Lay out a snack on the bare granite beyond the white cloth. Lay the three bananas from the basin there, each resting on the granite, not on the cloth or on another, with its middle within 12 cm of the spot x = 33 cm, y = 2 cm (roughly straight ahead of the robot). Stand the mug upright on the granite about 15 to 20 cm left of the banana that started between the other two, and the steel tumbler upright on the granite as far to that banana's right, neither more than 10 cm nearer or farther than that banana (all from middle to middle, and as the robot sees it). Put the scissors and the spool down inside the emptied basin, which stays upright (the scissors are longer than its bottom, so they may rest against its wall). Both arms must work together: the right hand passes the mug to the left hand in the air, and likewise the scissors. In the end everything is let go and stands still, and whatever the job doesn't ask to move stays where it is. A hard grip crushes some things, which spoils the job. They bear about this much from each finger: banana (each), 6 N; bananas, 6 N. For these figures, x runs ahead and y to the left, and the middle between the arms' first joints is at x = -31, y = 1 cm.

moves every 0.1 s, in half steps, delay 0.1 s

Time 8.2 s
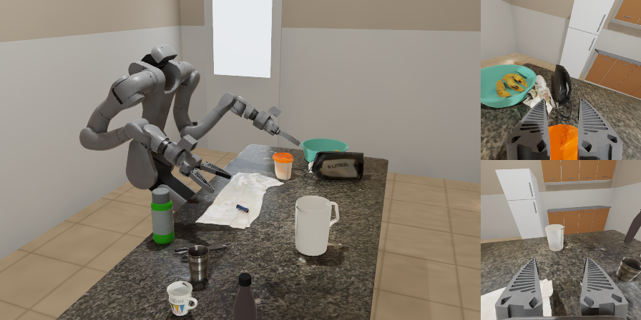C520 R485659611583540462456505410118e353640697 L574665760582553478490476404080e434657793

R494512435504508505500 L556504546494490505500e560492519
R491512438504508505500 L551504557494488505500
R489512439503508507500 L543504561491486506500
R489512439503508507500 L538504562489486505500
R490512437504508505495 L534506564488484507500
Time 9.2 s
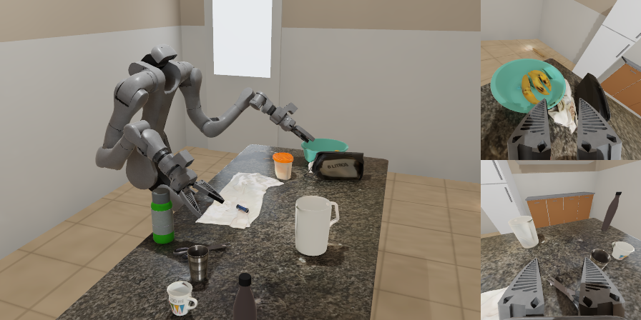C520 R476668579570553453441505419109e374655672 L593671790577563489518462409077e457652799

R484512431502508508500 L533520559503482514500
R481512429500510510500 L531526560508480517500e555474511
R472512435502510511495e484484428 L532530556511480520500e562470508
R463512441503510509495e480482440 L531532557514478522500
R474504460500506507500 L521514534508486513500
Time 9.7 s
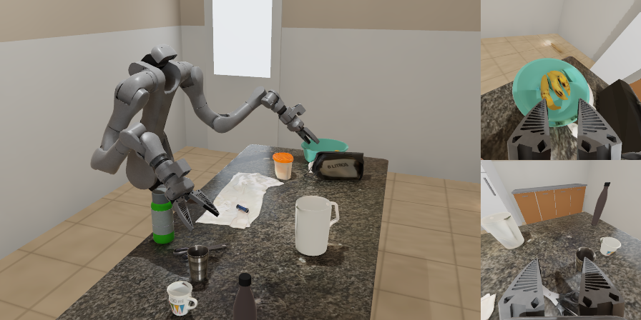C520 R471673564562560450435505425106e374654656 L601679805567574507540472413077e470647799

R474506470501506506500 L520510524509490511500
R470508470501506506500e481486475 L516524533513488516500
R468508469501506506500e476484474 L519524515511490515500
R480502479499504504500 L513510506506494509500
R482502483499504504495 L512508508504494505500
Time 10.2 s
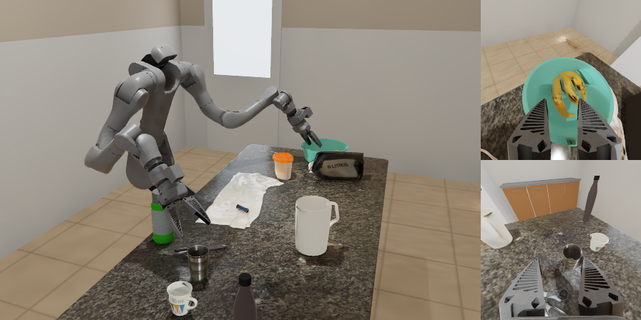C520 R464676557557564448431503428104e371651650 L605685813555581521551487415077e482641793

R484502484499504504495e476482479 L508512513507494507500
R484500484e466478475 L508512513507494507500e526484479
R484502484499502504500 L509508511505494506500e526486476
R488502489 L508506498501498506500
R489500488501502503500e469476479 L507506500502498504500
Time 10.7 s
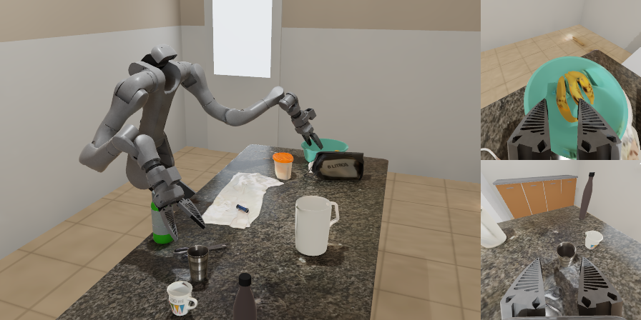C520 R460677554554565447429502430100e367648647 L606688816549583528556495417077e487638789

R491498489e459470475 L506506509505496503500
R487502487499502504500 L505506511505496503500e517490478
R490504493 L505504511504496505500e520488475
R496498495e477482487 L508502488
R498496496e479482488 L505498493
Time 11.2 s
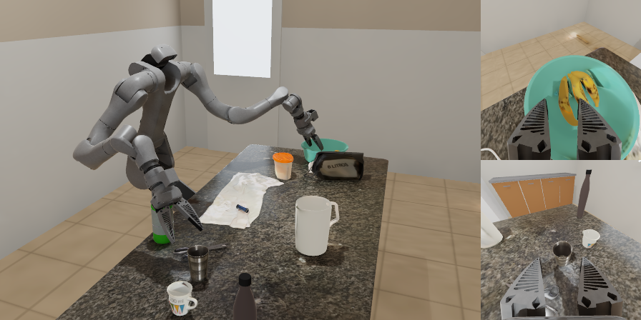C520 R458678552553567447428503431100e362645645 L607690818545583532558500419077e491636787

R498498496
hold
hold
hold
hold
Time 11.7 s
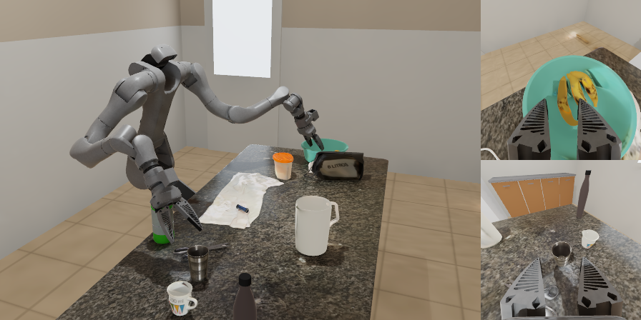C520 R458678552552567447428502431100e360643644 L608689817545583532558499419077e491635786

hold
hold
hold
L508522506500498500463
L517542511500498500463
L511532512500498500482
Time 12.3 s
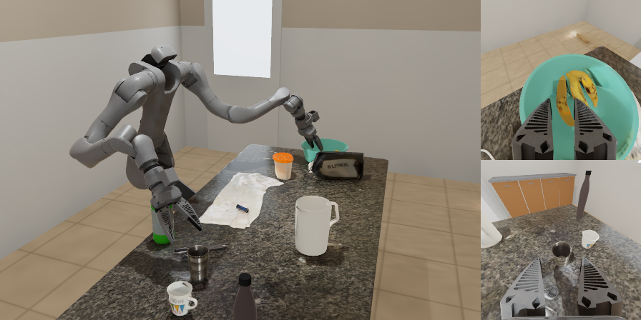C520 R458677552552567447428502431100e360643643 L609692817545584531559499419047e492635787

L508526517
L511528515e506496499
L509520516e505496493
L513514499
L512516503
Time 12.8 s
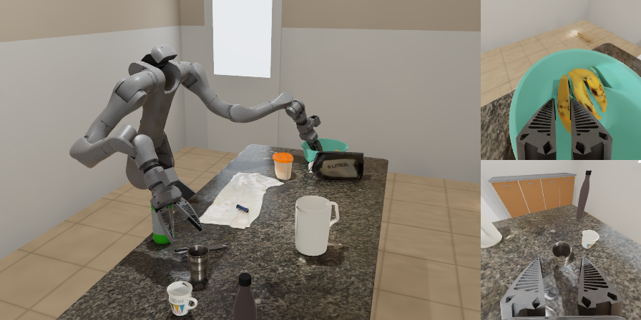C520 R458677552552567447428502431100e360643643 L611699820544584532559499419038e493634788

L509512508
L508508510
L509506508
L508504510
L506504509
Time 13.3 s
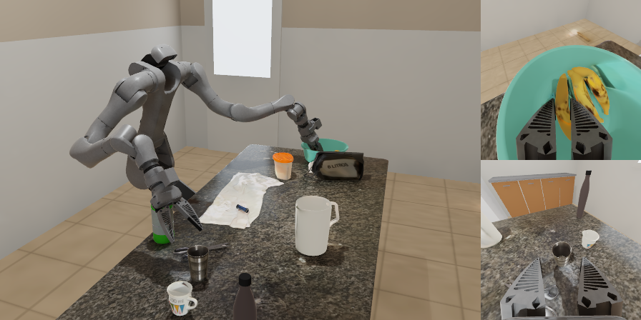C520 R458677552552567447428502431100e360643643 L613702821544584531559499419038e494632790

L506506509
L505504506
L505502506
L505502506
L505500506501498498491
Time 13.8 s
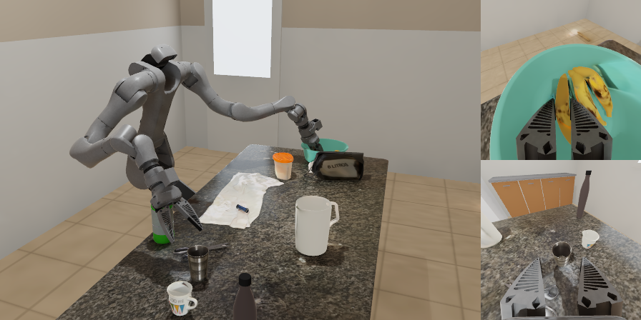C520 R458677552552567447428502431100e360643643 L614704821544584532559499419038e494631791

L504498505501498498491
L503498502501498498495
hold
hold
hold
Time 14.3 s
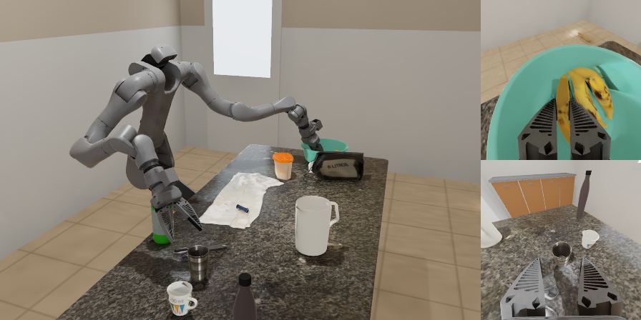C520 R458677552552567447428502431100e360643643 L615704822545583532560499420031e494631790

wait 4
R511518483502502504500 L497478501
R523534470504502505500 L496458502
R529532464e504478459 L497438493490502493500
R529528464e494474462 L499430484483504486500
R516524472501500503500 L497444491486504488500
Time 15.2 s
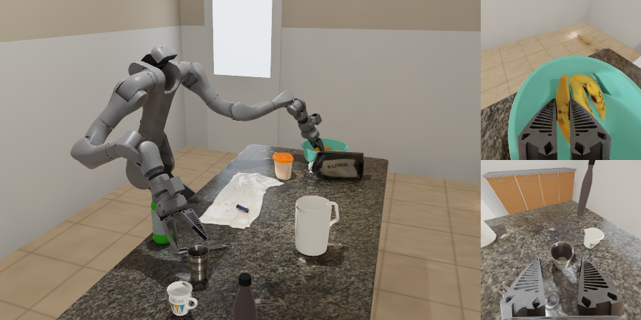C520 R463684547551569448427502432100e362642638 L614694822547583530560494420031e493632790

R516524472 L496456485481504485500
R525524471 L497452479473506479500
R524520473 L496452478471506475500
R521516476e509496487 L496452478469506474500
R513506485499500497495 L496454478471506475500
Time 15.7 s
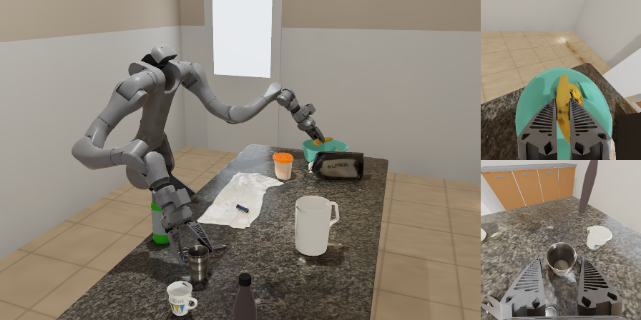C520 R467692542549570449427501432100e364640634 L614681818563577510553467422031e487638790

R505496489498500499495 L492458490473504476500
R502496494498500499491 L491458484473504476500
R499496494498500499491 L491456477473504476500
R499498497498500499491 L490458464471504475500
R498498496499500502491 L488460450471504475500e448532498
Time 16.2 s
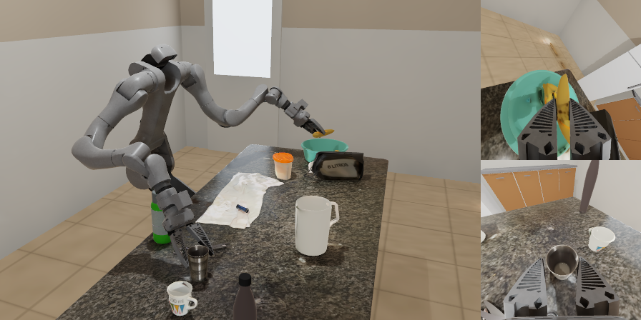C520 R468693540550569449427502431085e365639633 L613668813579561489540437434031e477644794

R500498500500500500491 L484472435475502480500e442534489
R502498501500500500491 L477490441481498485500
R502482501500500500491 L478496429486500488500
R500466500500500500491 L480496423488502492500
R501442496498500499491 L483494423490504493500e452520492
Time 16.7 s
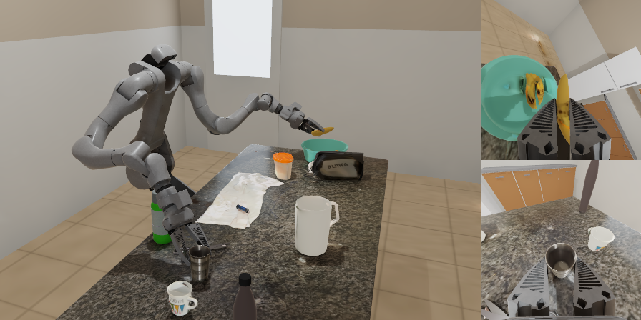C520 R468691541550570449427502431068e365639632 L609663798587546479529421446031e466652788

R501428496498500499491 L484494424492506494500e449516507
R502452497498500499491 L479508439497506498500
R502482497499500502491e489482485 L482504434497508498500
R500496500499500502495e483480486 L485498427497510498500
R497500498 L485500427497512498500e475504515
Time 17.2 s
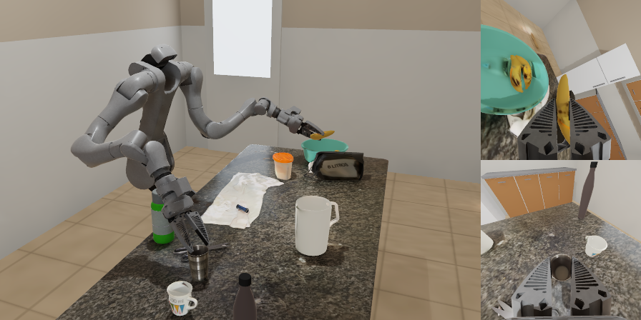C520 R468681540550569448427502432051e366637629 L605662780587542472523417448031e458655785

R499504502 L485500427498514499500e478502526
L485506441500512500500
L485502437500512500500
Re489488495 L485496429498514499500
Re487488494 L486498425500514500500e495500511
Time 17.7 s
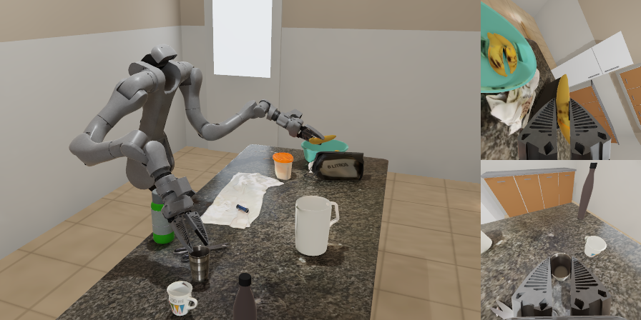C520 R468681540550569448427501432050e364636628 L602662762583541462517417447031e455656786

R497502501 L486498425500514500500e495498514
L485502437500512500500
L486500432498514499500
L486500428498514499500
L485502427500514500500
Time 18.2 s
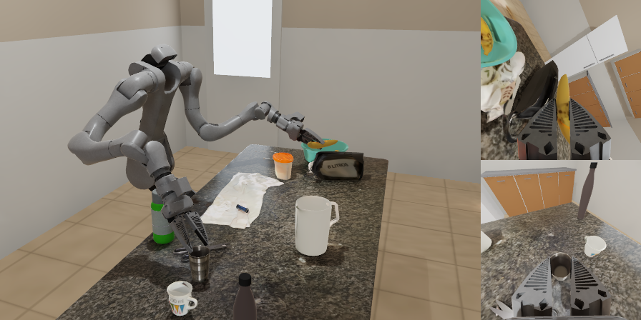C520 R468681540550569448427501432050e363634628 L599663743578541453510417445031e455656787

L482502427501514498500e504498508
L482502427503514499500e505498511
L482508437503512499500
L482508434503512499500
L479510435504512501500
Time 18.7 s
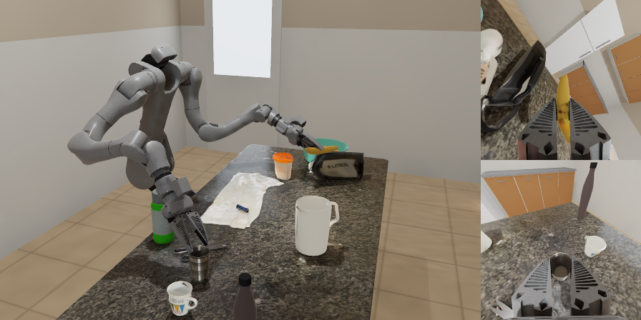C520 R468681540550569448427501432050e363634628 L594664725572542445503418443031e457655786

L477510434504512501500
L476510433506512499500
L474512431506512499500
L473512433506512499500e504498501
L472514435506512499500e506498502
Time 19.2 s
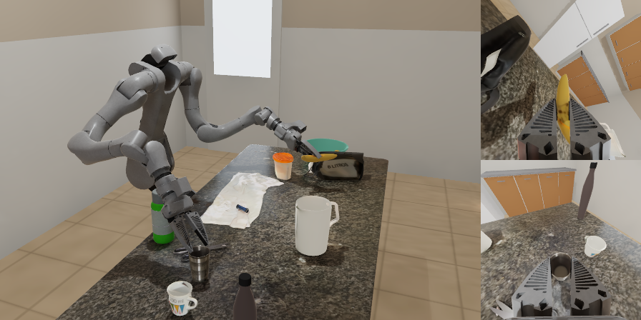C520 R468681540550569448427501432050e363634628 L588667708566545440497421438031e458655783

L473518443508512498500
L472520442508512498500
L471518439508510498500
L471516439508510498500
L471516439508510498500
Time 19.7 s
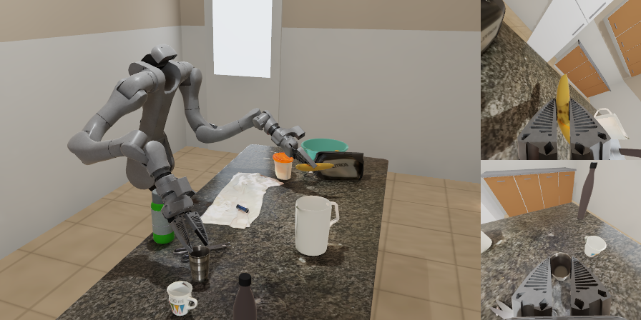C520 R468681540550569448427501432050e363634628 L581673692560549437490427433031e459655782

L473518440508510498500
L472516438511512498500
L472516438514512497500
L474518439519514496500
L471520439524516497500
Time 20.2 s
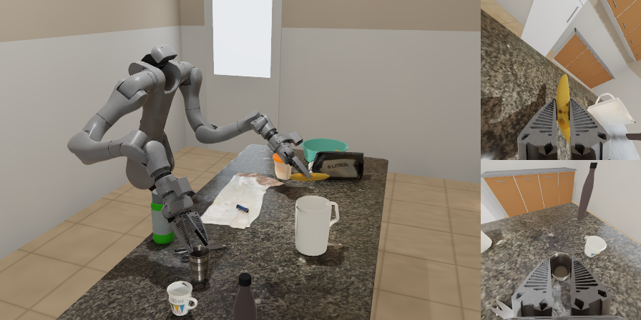C520 R468681540550569448427501432050e363634628 L573678676555556437481435426031e463654777

L475518441528516495500
L475518441531518494500
L479518449533518494500
L483516454535516495500
L483512457533516494500
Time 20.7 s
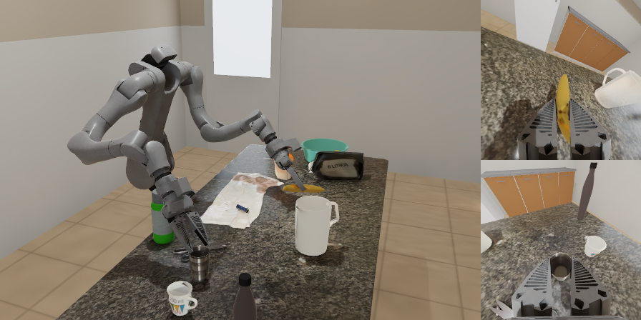C520 R468681540550569448427501432050e363634628 L566686662549570448468459415031e473648767

L483510457534516492500
L485518461534516492500
L485522458533516494500
L488532468528512495500
L492532473521510495500
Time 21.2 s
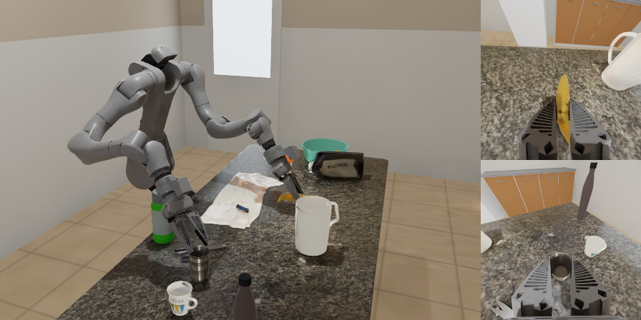C520 R468681540550569448427501432050e363634628 L561693653547581465455489412031e483639754

L495530482514506497500
L498514489508504498500
L498512492
L500516493
L499518497
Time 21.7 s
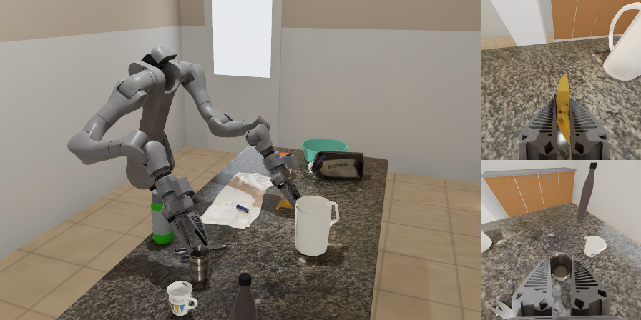C520 R468681540550569448427501432050e363634628 L560699650548583471451498413031e486634749

L502516501503500499500
L500512500
L499508497
L501508496
L499510497
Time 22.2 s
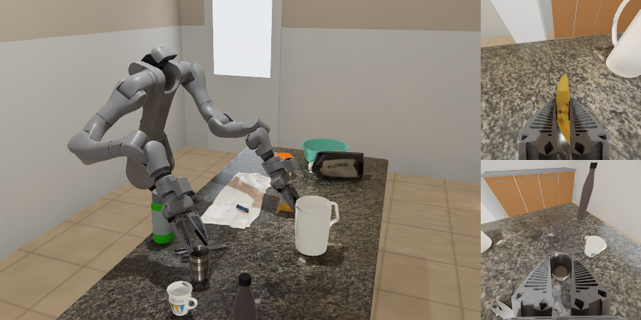C520 R468681540550569448427501432050e363634628 L560703650548583472451500413031e486634748

L503512499
L502508501
L502502501500500500515
L500500500500500500515
L500500500499500502509
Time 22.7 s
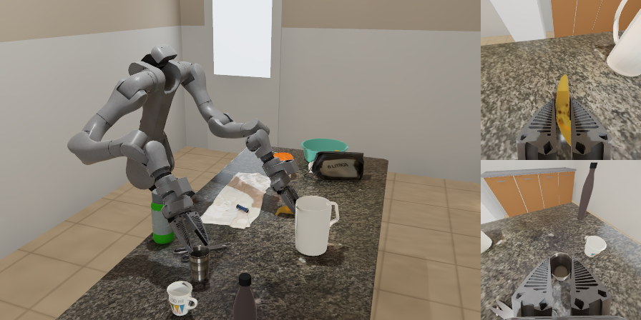C520 R468681540550569448427501432050e363634628 L560704650548583472451500413039e486634748

hold
hold
hold
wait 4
R500500500500500500540
R500500500500500500540
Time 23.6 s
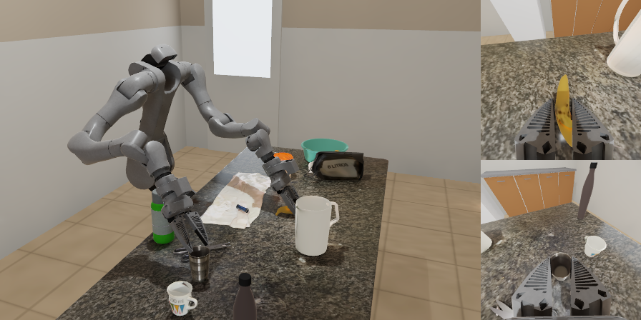C520 R468681540550569448427501432059e363634628 L560704650547583472451499413043e486634749

R500500500500500500528
R500500500500500500510
hold
hold
hold
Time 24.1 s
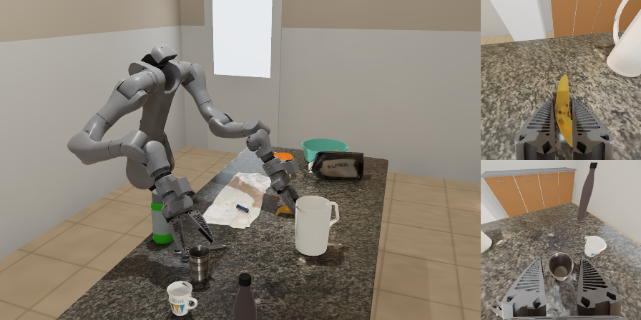C520 R468681540550569448427501432095e363634628 L560704650547584472451499413043e486634749

hold
R501512498
R504522498
R504526498
R502522497
R501516498
R503512499
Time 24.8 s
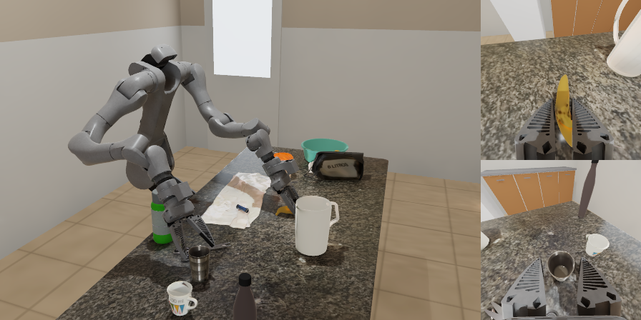C520 R469685540550569448427501432095e363635628 L560704650547584472451499413043e486634749

R503514499
R501514498
R504512498
R503512499
R503506499501500498495
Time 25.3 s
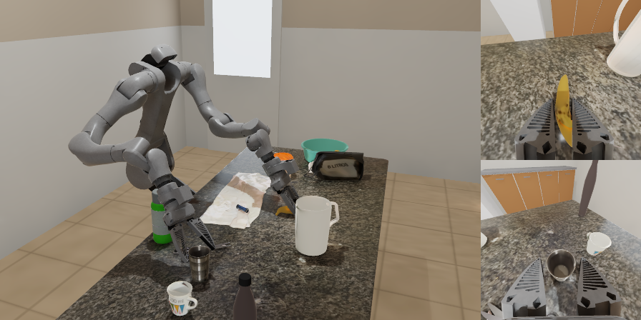C520 R469688539550569448427501432095e363635629 L560704650547584472451499413043e486634749

R501504498501500498495
R498504499500500500491
R498502499500500500491
R500502500500500500491
R500502500500500500491
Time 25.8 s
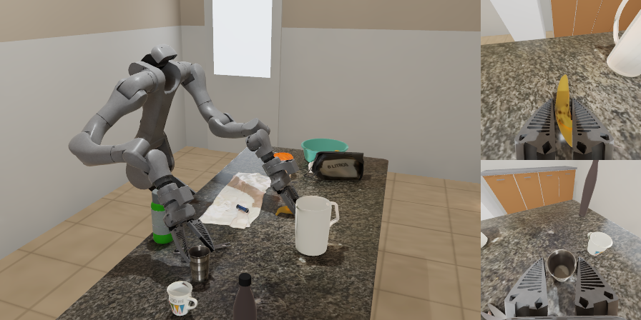C520 R470688539550569448427502431081e363635629 L560704650547584472451499413043e486634749

R498502499500500500491
R500502500500500500491
R499502502500500500491
R499502502500500500495
R499502502500500500495
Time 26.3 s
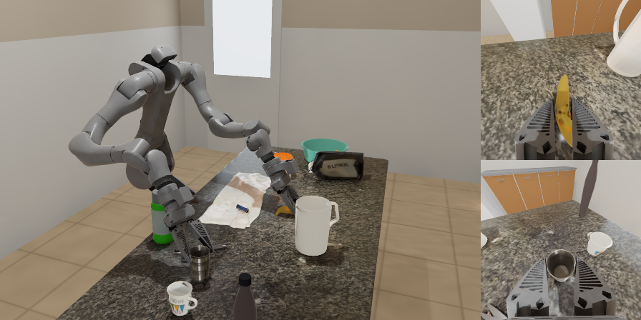C520 R469688539550569448427502432073e363635629 L560704650547584472451499413043e486634749

R500502500502500501495
R500502500502500501506
hold
hold
hold
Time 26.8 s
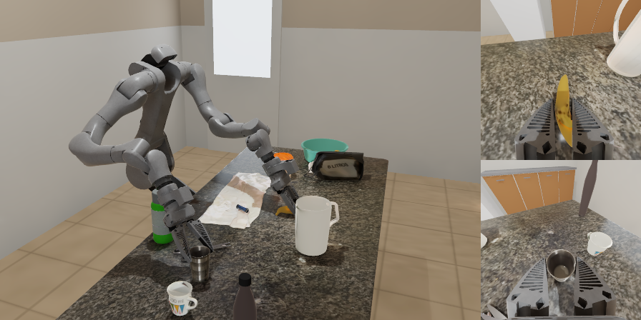C520 R469688539550569448427502432073e363635628 L560704650547584472451499413044e486634749

R499488502
R499474502
R501450498
R506426492
R507446493
R507472493
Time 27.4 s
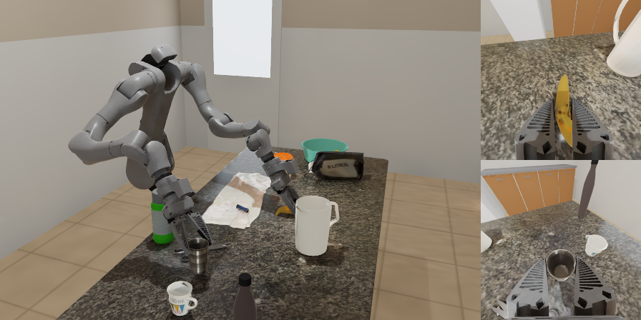C520 R469681540549571449427502432074e364634626 L560704650547584472451499413044e486634749

R506486495
R505486493
R503488495
R503488495
R503490495
R502492497
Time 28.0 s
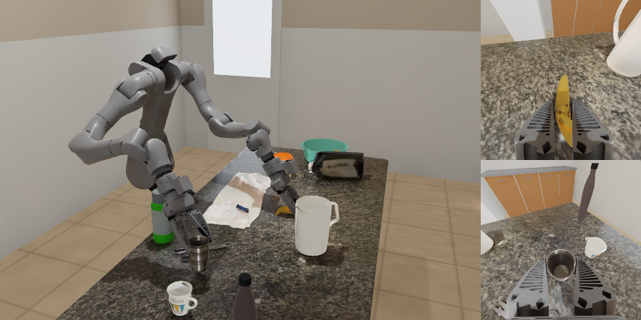C520 R469679540550570449427501431074e365634626 L560704650547584472451499413044e486634749

R502494497
R501496498
hold
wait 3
R514500515500496500500 L499470502499500497500
R530500530500492500500 L495440504498500496500
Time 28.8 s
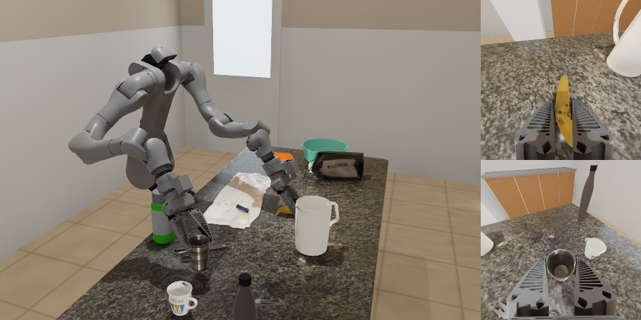C520 R469678540550569448427502431074e365634626 L561703650548583472451499413044e486634749

R536504539500490500500 L490430500
R536504539500492500500 L494436513495500494500
R538504540499492502500 L501438527490496490500
R533502537500492500500e503494492 L505454535490494493500
R538502540500490500500e501492491 L510472546490494493506
